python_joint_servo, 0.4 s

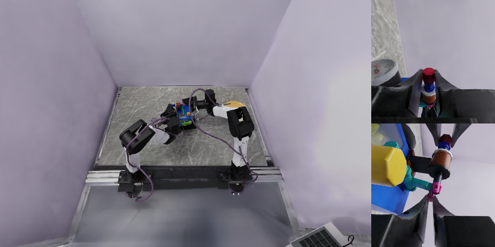R joints 19 119 74 22 -65 -111, 455 5 176, 7 99 -15, -1 16 99, 9. L joints -47 107 45 64 -74 -87, 399 105 187, 89 46 1, 1 -3 100, 22. Camera -196 22 937, 53 -3 -85, -2 -100 2
right.servo_j([0.337, 2.069, 1.297, 0.390, -1.130, -1.933])
right.gripper.move(0.009)
left.servo_j([-0.823, 1.875, 0.781, 1.123, -1.297, -1.512])
left.gripper.move(0.022)

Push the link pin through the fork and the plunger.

right.servo_j([0.339, 2.051, 1.285, 0.403, -1.123, -1.928])
right.gripper.move(0.000)
left.servo_j([-0.846, 1.882, 0.793, 1.121, -1.214, -1.501])
left.gripper.move(0.000)
